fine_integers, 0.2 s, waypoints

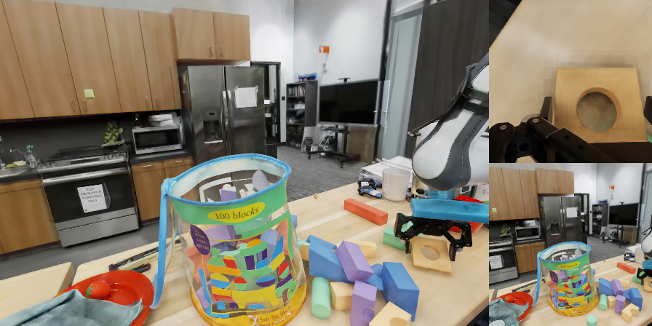R 269 -91 21, -8 6 -100, 86 50 -4, 88. Camera 113 556 437, 80 -53 -27, -57 -82 -7
26871,-9052,2126,-15232,-26375,-206,8800

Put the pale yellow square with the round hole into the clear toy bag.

26637,-8895,989,-15129,-26345,-124,4433
